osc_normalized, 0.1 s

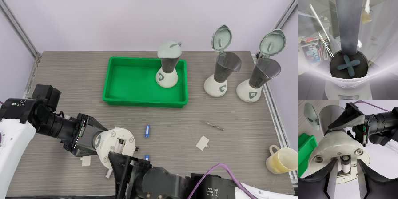R 135 85 312, 32 84 -44, -10 50 86, 32. L 204 140 252, -3 -74 -68, 89 -33 32, 61. Camera -3 7 850, 50 -1 -86, -1 -100 1

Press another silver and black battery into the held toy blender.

[-0.001, -0.029, 0.032, 0.000, 0.000, 0.000, 0.25, 0.000, 0.000, 0.000, 0.000, 0.000, 0.000, 0.52]
